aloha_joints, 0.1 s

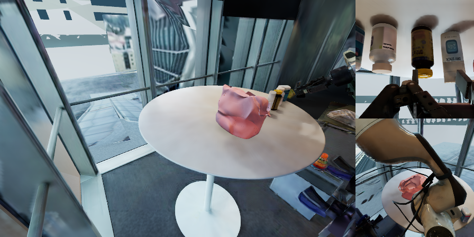R joints -8 25 -33 -130 99 126 -139, 532 -268 125, 74 30 -60, -36 93 2, 56. Camera 270 570 382, 74 -44 -51, -52 -85 -4
[-0.140, 0.429, -0.568, -2.267, 1.731, 2.201, -2.433, 0.64]

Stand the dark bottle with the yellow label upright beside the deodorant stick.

[-0.138, 0.427, -0.567, -2.262, 1.719, 2.217, -2.430, 0.63]
